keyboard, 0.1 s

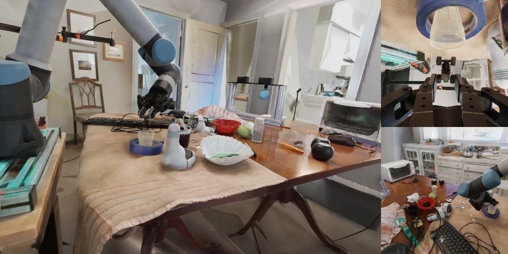R -132 108 607, -19 49 -85, 98 0 -22, 24. Camera 237, 2 23 97, 100 -8 0

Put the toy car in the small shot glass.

> f6 i1 x24
